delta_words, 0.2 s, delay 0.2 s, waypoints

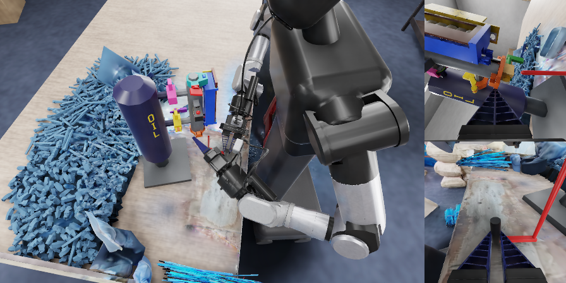R 63 859 492, -28 43 -86, -96 -9 27, 18. L -55 674 435, -62 -15 77, 10 96 26, 0. Camera 887, 0 85 53, 100 0 0

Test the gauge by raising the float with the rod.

R left 2 up 8 away 19 tipaway 8 cw 3 close 18 L up 1 away 1 tipaway 0
